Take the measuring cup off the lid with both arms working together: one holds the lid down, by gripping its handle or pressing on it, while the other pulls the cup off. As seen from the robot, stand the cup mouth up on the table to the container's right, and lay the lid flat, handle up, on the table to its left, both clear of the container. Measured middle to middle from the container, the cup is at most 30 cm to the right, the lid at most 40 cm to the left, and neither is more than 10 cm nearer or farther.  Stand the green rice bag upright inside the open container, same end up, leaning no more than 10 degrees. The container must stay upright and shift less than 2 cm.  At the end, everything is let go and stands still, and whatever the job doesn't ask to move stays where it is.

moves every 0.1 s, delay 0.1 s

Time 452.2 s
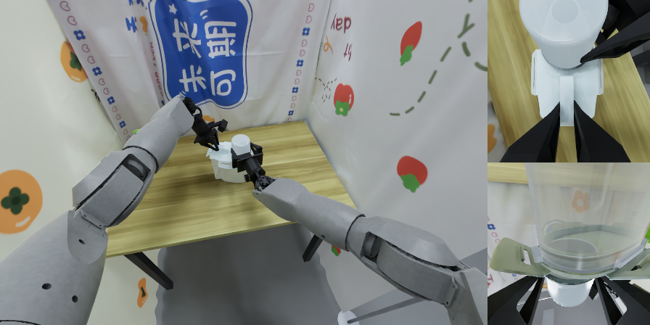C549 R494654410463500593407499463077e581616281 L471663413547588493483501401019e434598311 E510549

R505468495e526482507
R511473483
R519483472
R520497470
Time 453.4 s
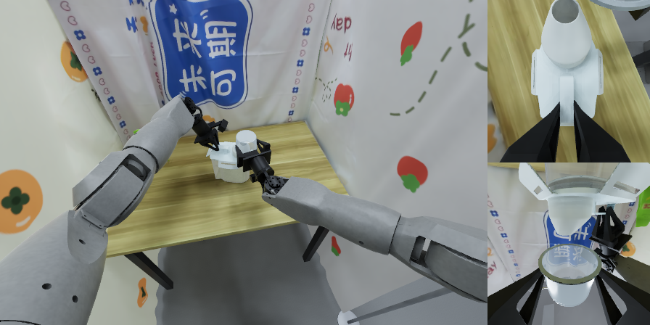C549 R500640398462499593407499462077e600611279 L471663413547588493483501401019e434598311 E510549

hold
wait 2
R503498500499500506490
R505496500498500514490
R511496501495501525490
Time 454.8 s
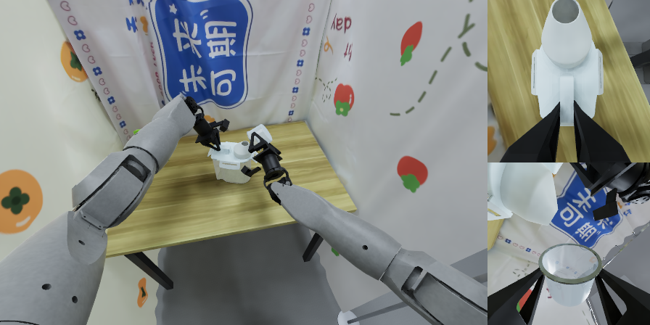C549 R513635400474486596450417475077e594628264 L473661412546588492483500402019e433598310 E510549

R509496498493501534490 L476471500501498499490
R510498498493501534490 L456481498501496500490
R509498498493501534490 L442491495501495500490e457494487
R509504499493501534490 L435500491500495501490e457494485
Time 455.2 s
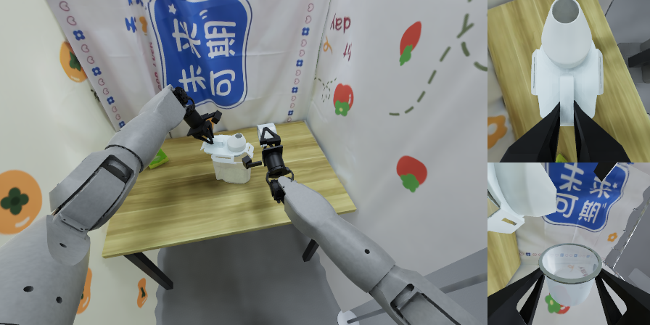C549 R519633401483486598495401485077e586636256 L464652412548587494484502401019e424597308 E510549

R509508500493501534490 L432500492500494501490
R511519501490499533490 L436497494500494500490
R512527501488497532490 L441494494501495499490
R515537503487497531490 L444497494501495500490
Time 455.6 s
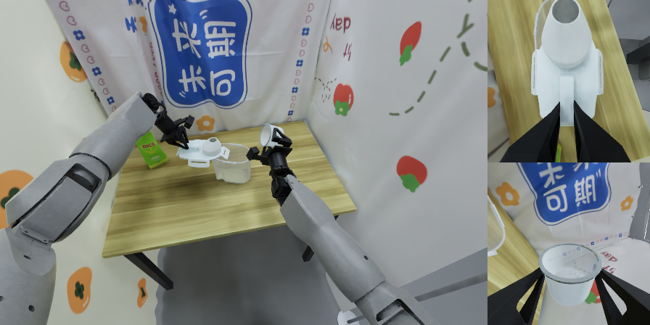C549 R524637402487492599543410498077e576641250 L439654408548588496491500400019e410596302 E510549

R516544504486496531490 L446500493500495500490
R517550505485495530490 L456514491500494500490
R515550505485495530490 L466525489500492500490
R516550506486496531490 L479540486500490500490
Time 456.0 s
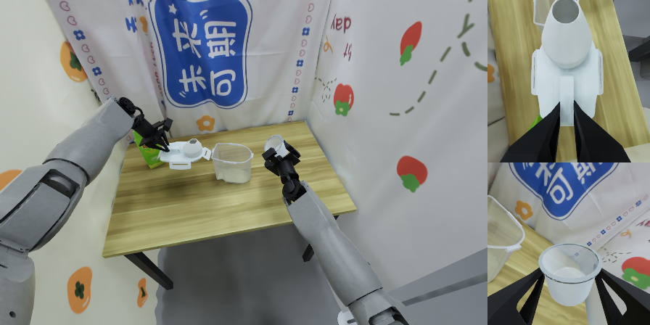C549 R531655404481506598576438519077e570644247 L421657405548588501499502400019e402596297 E510549

R516549506486496531490 L487550484499489500490
R515549506486495530490 L493554484499490500490
R515548506486495530490 L496553485499490499490
R513542507491498521490 L498548491499493499490
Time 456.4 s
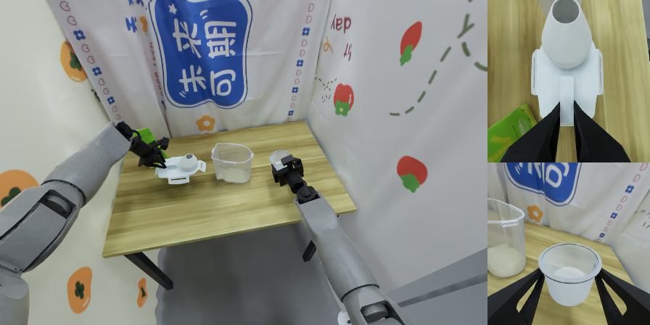C549 R537677406468516593592483535077e565642250 L415677399547588507513501401019e400603291 E510549

R508539507495499510490 L499544494499496499490
R500533504498499504490 L502533500
R498526503 L506524503
R499514503e500489515 L505511506
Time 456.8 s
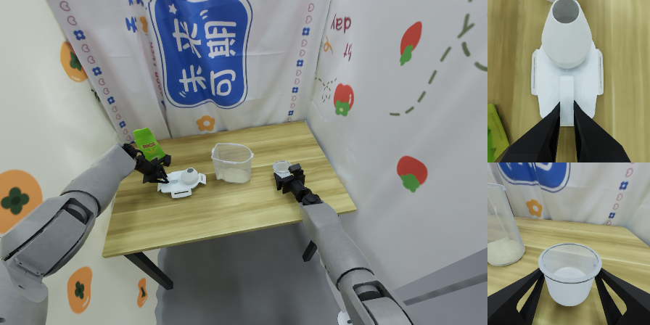C549 R540693407464518591593499537077e562638258 L414695395547588508519499402019e407608291 E510549

R501507503e504492511 L504502508
R503505501499500499514 L501499506501500500530
R508503500499502499513 L500499503501500501530
R508503500499502499511 L500498502501500501525
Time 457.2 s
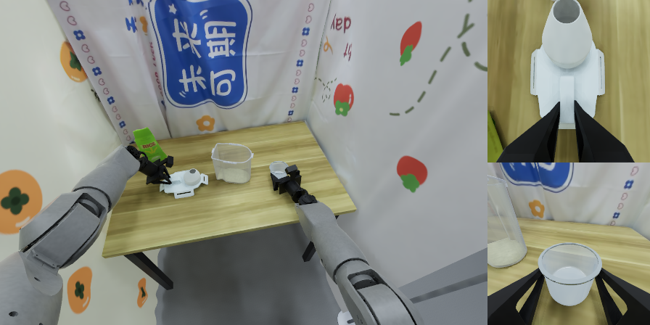C549 R537695408462516591592499538082e561635263 L415698397548587509519500402031e412608294 E510549

R506502500 L499497502501500500506
R504499500 L499497501
R503500500 L499497501
R503499500 L499498501
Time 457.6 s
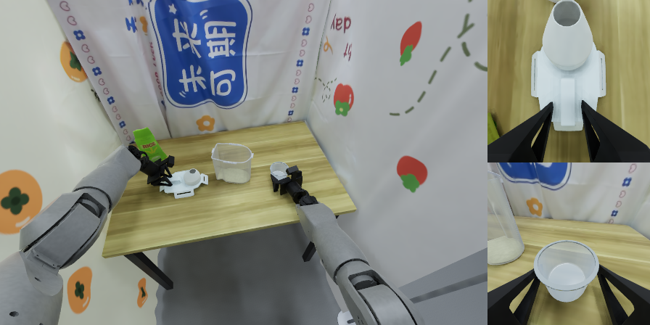C549 R538696408463517591593499537088e562635262 L416698398548587510518501402046e412609294 E510549

R503499500 L500498501
R502499500 L500498501
L500498501
L500498501
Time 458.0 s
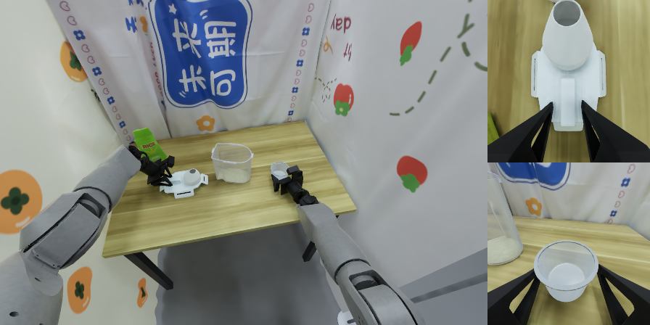C549 R539696408464517592593499537088e562635262 L416698398548587510518501402046e412609294 E510549

L500498500
L500498500
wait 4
R502499494 L500491500
R504499489 L499484500
R510500475 L496468499
R515503463 L493456498
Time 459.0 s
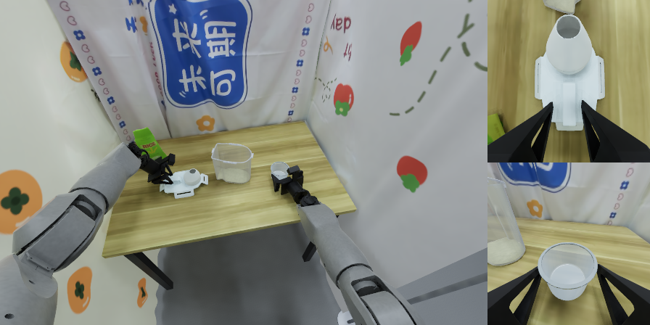C549 R539694406464517592593499537088e564638257 L417694398548587510518501402046e408608293 E510549

R505493457499498500500 L496447503498500503500
R494484458499496501500 L501443509496501505500
R481472464500494501500 L512439518495501506500
R476466470501493501500 L522434526495502505500
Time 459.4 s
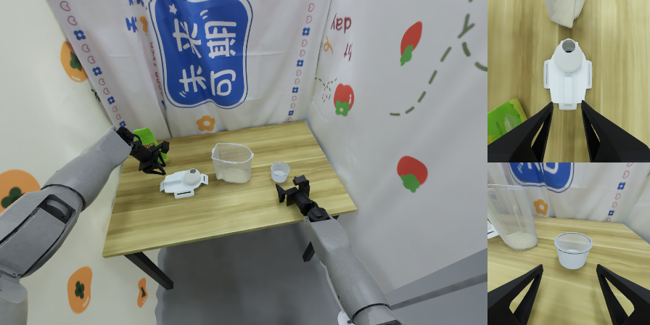C549 R541691391462519590592500539088e570647239 L415675398543590505519496402046e400602291 E510549

R480471479501495501500 L522435528494502505500
R488483485501497501500 L520437527494501506500
R496495492 L506444523494499508500
R500500497 L495449521495498508500
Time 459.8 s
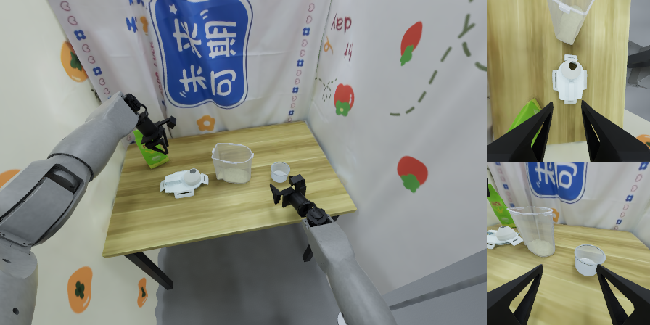C549 R534681384456516588590500544088e571650230 L421654407535594495518488402046e405592301 E510549

L478458518499491511500
L466466514503485513500
R499498500 L449476507503482515500
L434484503503481516500
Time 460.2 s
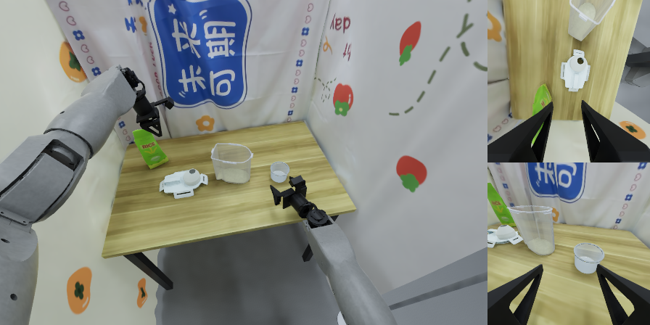C549 R534681383456516588590500545088e572650229 L414639413521598497532491406046e406584306 E510549

L434486503503483515500
L441486503503485513500
L460487503502489509500
L476490502502493505500
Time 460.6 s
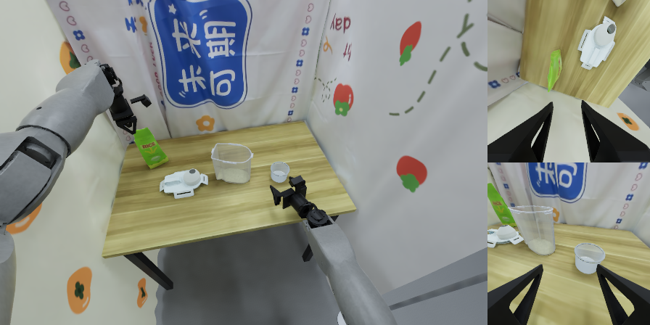C549 R534681383456516588589500545088e572650229 L389636413500600503554502416046e400580304 E510549

L491495501501497502500
L497497500
L500498500
L501498501
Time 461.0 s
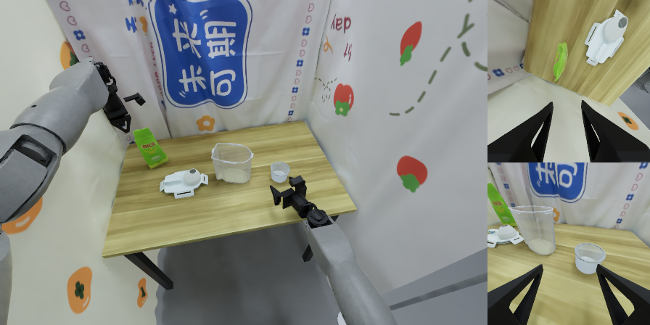C549 R534681383456516588589501545088e572650229 L385634414497600504558505418046e400579304 E510549

L500498500
L500497500
L500498500
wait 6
B503501494
B505502489
B507504486
B509505483
L501498501 B509506483
B509507483
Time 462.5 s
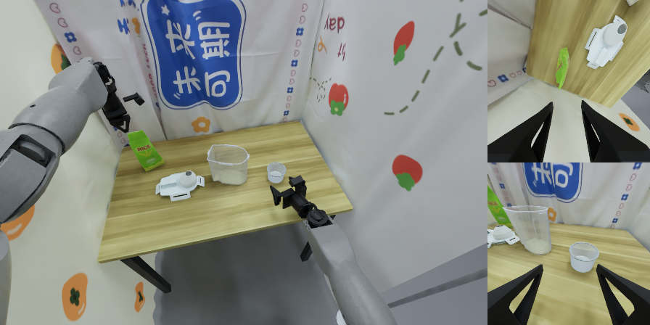C549 R534681383456516588589501545088e571650229 L384634413497600504558505419046e399578304 E510549

L501498501 B509508483
B509508483
B509508483
B509508483
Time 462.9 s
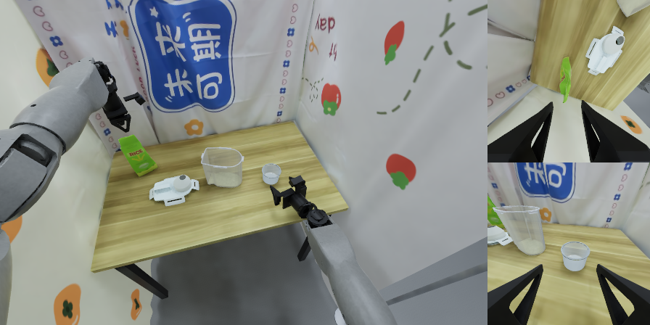C549 R534681383456516588589501545088e572650229 L385634414497600504558505419046e400578304 E510549

B508507483
B506506488
B504504493
hold
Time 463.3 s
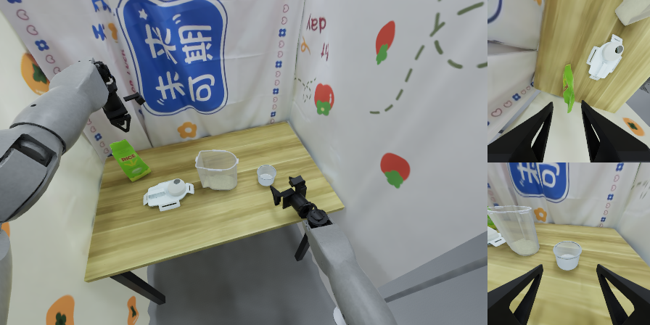C549 R534681383456516588589501545088e572650229 L385634414497600504558505419046e399578304 E510549

hold
hold
hold
L494502494
L487505489500502500500
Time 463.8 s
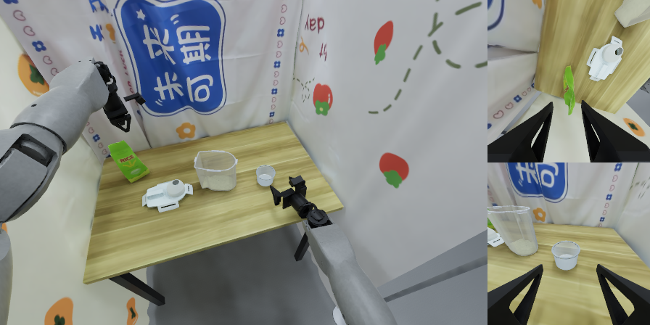C549 R534681383456516588589501545088e572650229 L385634414497600504558505418046e399579303 E510549

L476510480500504500500
L465516472500504500500
L470525477
L482531486
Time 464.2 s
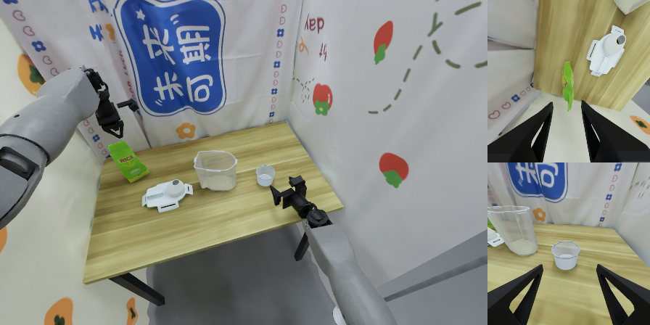C549 R534681383456516588589501545088e572650229 L377638407497600505553506415046e393581298 E510549

L497533495
L508533499
L509524501
L507516500
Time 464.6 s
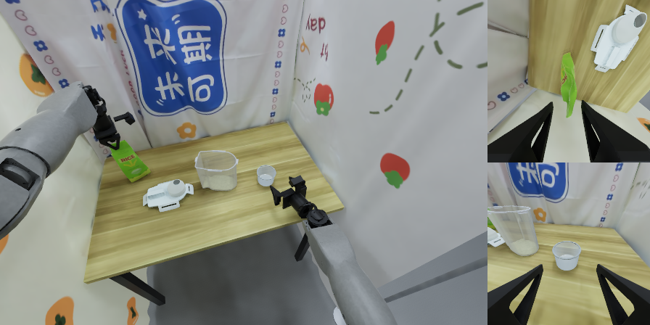C549 R534681383456516588589501545088e572650229 L373649405496600505553506416046e392584296 E510549

L502507500500500500460
L500502499500500500460
L499500499500500500467
L500500499500500500488
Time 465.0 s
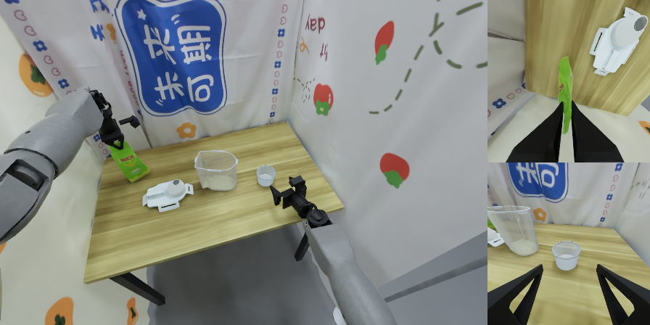C549 R534681383456516588589501545088e572650229 L375652405497600505553506415009e394586296 E510549

L500500499500499500494
L499500499500499500494
L499500499499500500494
hold
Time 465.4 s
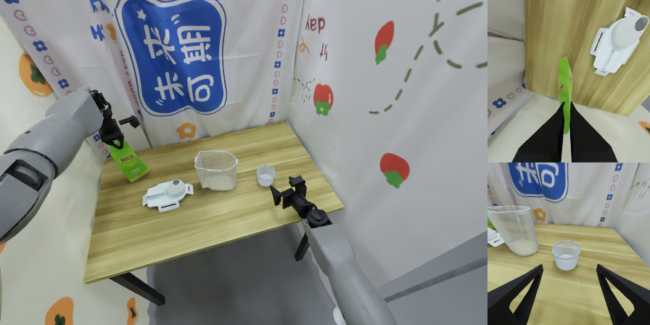C549 R534681383456516588589501545088e572650229 L375652405497600505553506415006e394586296 E510549

hold
L499498500
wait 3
L500494500
L499490500
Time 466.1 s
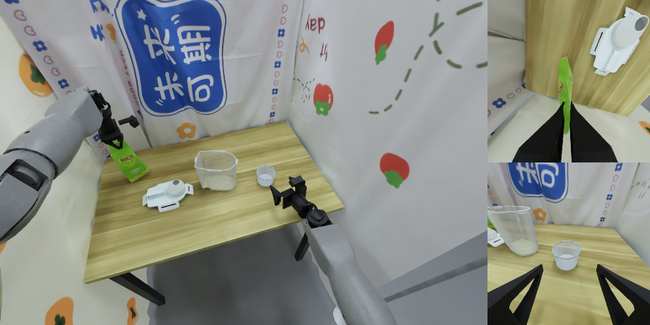C548 R534681383456516588589501545088e572650229 L375652405497600505553506415006e394586296 E510549

L502477500
L503465501
L514455505502503499494
L523449511504506499494
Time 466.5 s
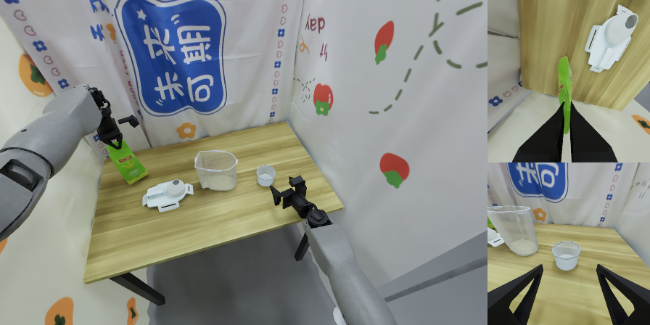C548 R534681383456516588589501545088e572650229 L376648403496600501552503415006e392584296 E510549

L539453512503510499494
L550459511502512499494
L554461511502513499494
L554461511502512498494
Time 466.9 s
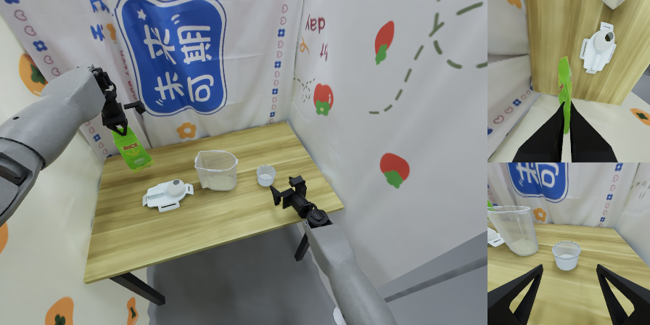C548 R534681383456516588589501545088e572650229 L389634405496600503542504409006e390580296 E510549

L555460512502513499494
L556459512503513499494
L556459512503513499494e510479515
L556459511502513498494e512477516
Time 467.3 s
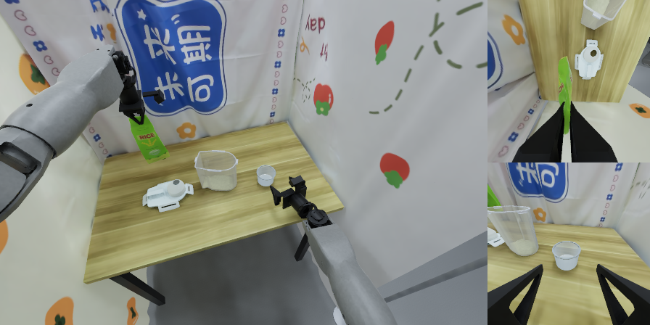C548 R534681383456516588589501545088e572650229 L408623408496600503526504404006e393577300 E510549

L556458509502513498494
L557458508503513498494
L558467501503513498494
L557476493502512499494
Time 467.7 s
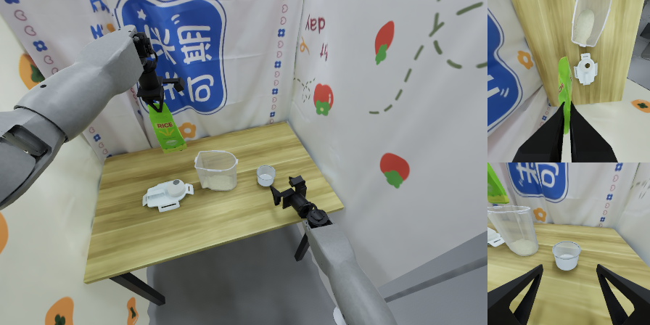C548 R534681383456516588589501545088e572650229 L428612410498600505510505401006e398572305 E510549

L556485486501511499494e503487505
L556488483501510498494e502485505
L554484483501510498494
L552481485502510498494
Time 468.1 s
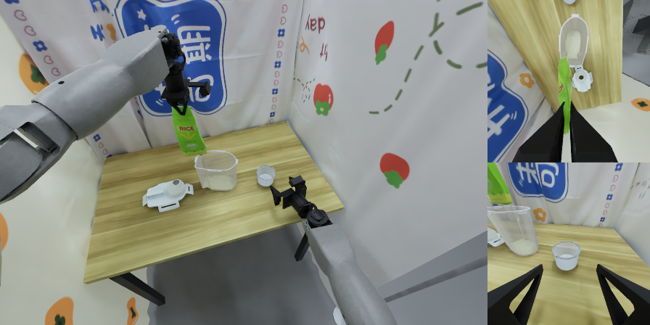C548 R534681383456516588589501545088e572650229 L449611404498600503495503400006e400570307 E510549

L545484487502508498494
L539489487502507498494e504486505
L529491490501505499494e501482504
L519486495501504499494
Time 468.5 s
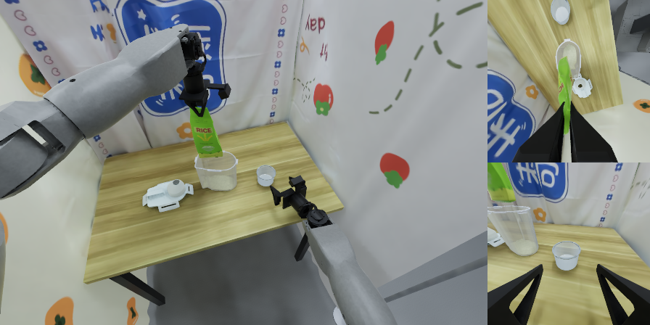C548 R534681383456516588589501545088e571650229 L464611398499600503485503401006e402568309 E510549

L510481503503502498494
L505483504503500498494
L503488502
L503490501
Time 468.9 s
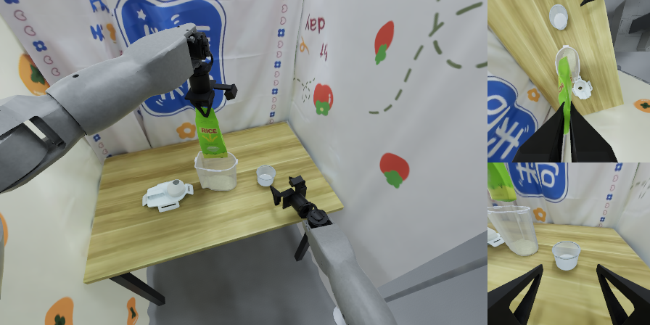C548 R534681383456516588589501545088e571650229 L468609397500600504483504401006e403566310 E510549

L503491501
L502491501
L502491501
L502492501
L501495501
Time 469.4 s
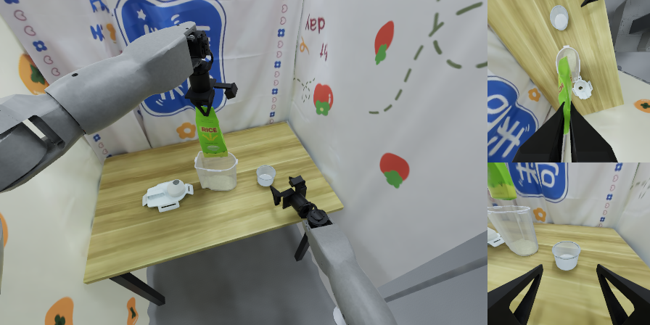C548 R534681383456516588589501545088e571650229 L468608397500600505483505402006e403566310 E510549

L501498500
hold
hold
L499505498
L498512496
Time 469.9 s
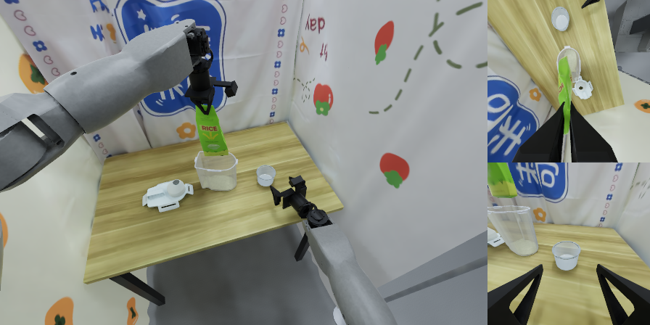C548 R534681383456516588589501545088e571650229 L468607398500600505483505402006e402566309 E510549

L497529496
L497543496499501500494e496507496
L498551497e498509496
L497551496
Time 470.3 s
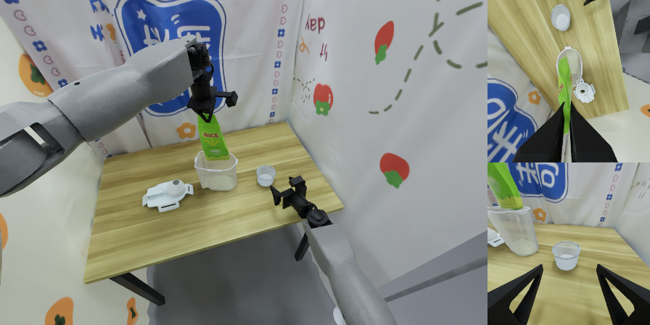C548 R534681383456516588589501545088e571650229 L468618397501600506483506402006e401569308 E510549

L499546500
L500547502
L501548498
L503547496
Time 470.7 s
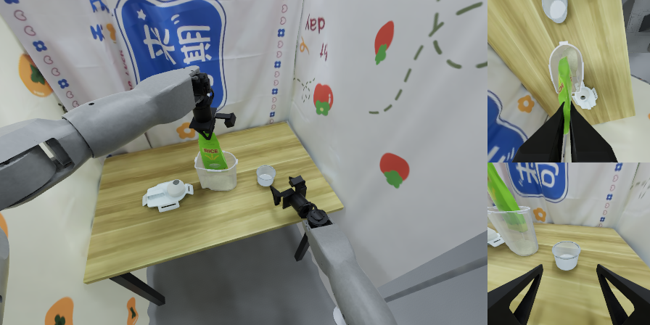C548 R534681383456516588589501545088e572650229 L466636397501600506484506402006e402575307 E510549

L503538496
L502528497
L502517499
L501511500
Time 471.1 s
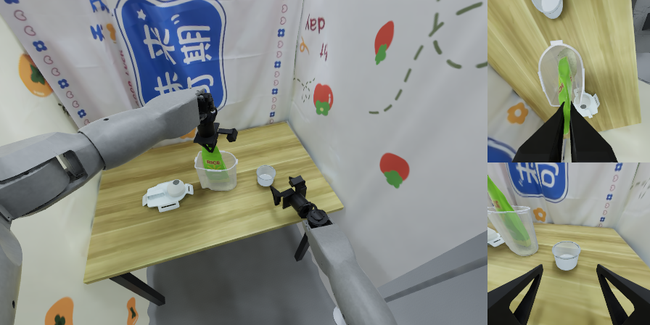C548 R534681383456516588589501545088e572650229 L467649396501600505483505402006e404580306 E510549

L501506500
L501504500
L502502499
L501502499
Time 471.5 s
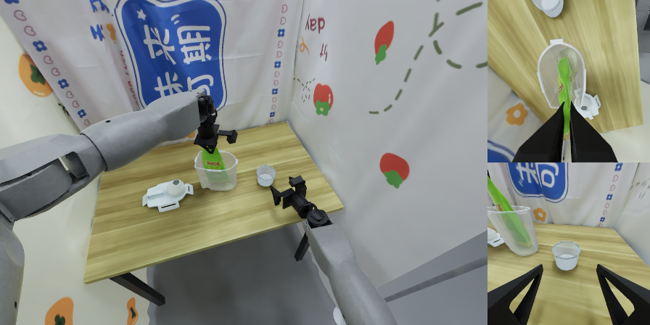C548 R534681383456516588589501545088e572650229 L467651396501600505483505402006e404581306 E510549

L501502499
L501502499
L501502499
L501502499
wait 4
L500499500500500500540
L500499500500500500540
L500488499499500500531
L499476499499499500511
L498459500
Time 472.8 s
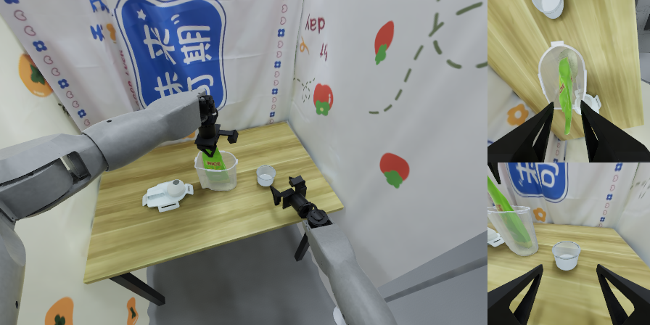C548 R534681383456516588589501545088e571650229 L468650396501600505483505402044e404580306 E510549

L499445502
L496452504
L495466504
L496485500
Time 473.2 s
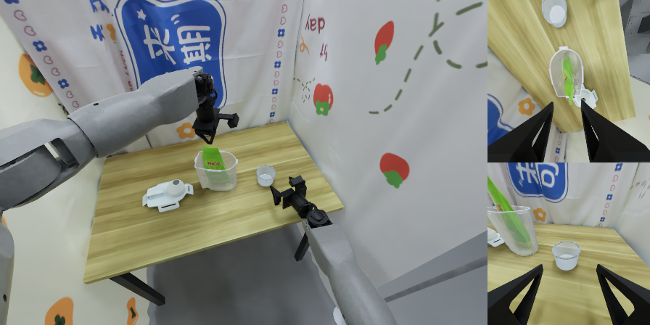C548 R534681383456516588589501545088e571650229 L469632398502600506483506402044e403574307 E510549

L497498497
L497501497
L497500497
L497500498
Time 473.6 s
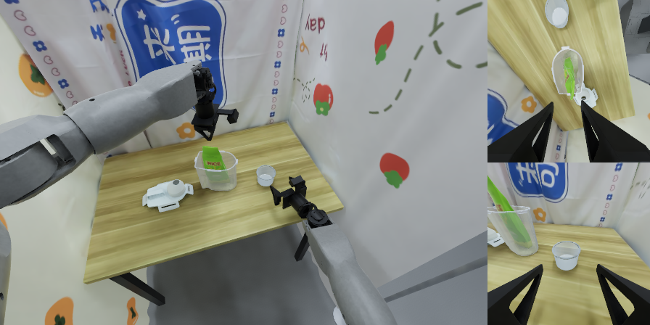C548 R534681383456516588589501545088e571650229 L469630398502600506483507402044e402573308 E510549

L497500498
L497500499
L498499499
hold
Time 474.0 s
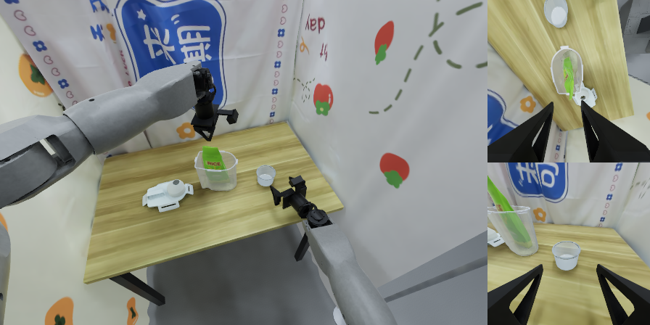C548 R534681383456516588589501545088e571650229 L468631397502600506483506402044e402573308 E510549

hold
hold
hold
hold
